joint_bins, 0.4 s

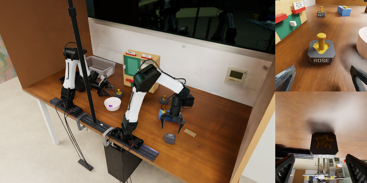R joints -37 106 69 -73 20 -45, 166 -445 80, -46 -9 -88, 21 -98 -1, 90. L joints 10 115 31 24 69 58, 309 141 33, 34 -89 -30, -93 -36 0, 92. Camera -598 -742 901, 67 47 -57, 57 -82 -1

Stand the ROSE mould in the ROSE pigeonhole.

129 127 127 128 129 128 250 128 128 128 128 128 128 254
